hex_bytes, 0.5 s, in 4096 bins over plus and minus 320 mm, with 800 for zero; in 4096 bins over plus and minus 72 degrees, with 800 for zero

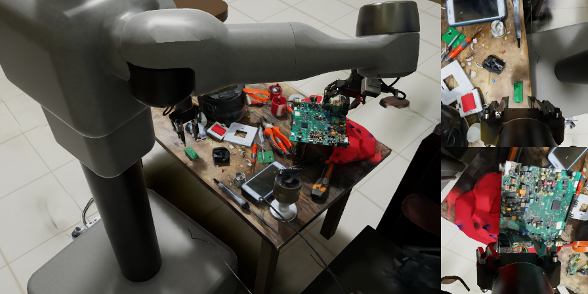R 348 817 927, -14 93 33, -98 -18 9, 74. L -88 888 851, 9 99 -11, -79 0 -61, 37. Camera 947, 0 73 68, 100 0 0

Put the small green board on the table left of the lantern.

7FF8038027FF8007FD9F47F68009028018027FE93D
